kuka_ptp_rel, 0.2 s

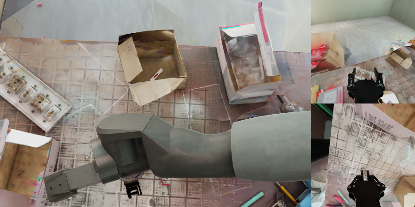R joints 95 7 -111 -102 49 62 38, 288 40 30, 1 0 -100, 94 34 1, 12. L joints 12 64 -22 -125 -81 54 13, 471 333 212, 80 -23 -56, -26 -96 2, 70. Camera 149 -22 949, 31 3 -95, 9 -100 0

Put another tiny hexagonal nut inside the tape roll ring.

R: PTP_REL {A1 -0.95, A2 -0.09, A3 0.42, A4 -0.27, A5 0.94, A6 1.55, A7 -1.53}
R: GRIP(12.3)
